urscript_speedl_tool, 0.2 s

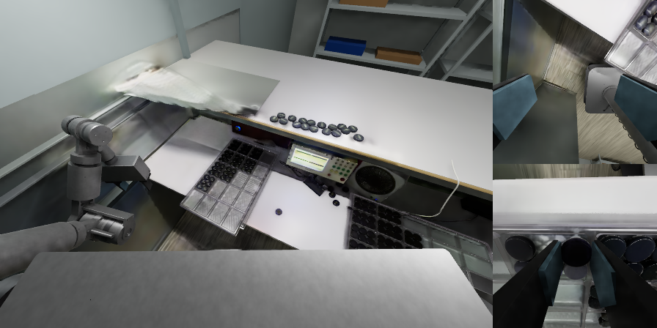R 688 709 3, 0 100 -1, -90 1 44, 28. L -412 549 324, 1 100 -1, 100 -1 2, 82. Base. Camera 752, 0 79 62, 100 0 0

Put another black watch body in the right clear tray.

speedl(in_tool([-0.002, -0.003, 0.008, 0.00, 0.00, 0.00]), a=5) # right
rq_move(128) # right
speedl(in_tool([0.000, 0.000, 0.000, 0.00, 0.00, 0.00]), a=5) # left
rq_move(0) # left
set_base([0.000, 0.000, 0.00])
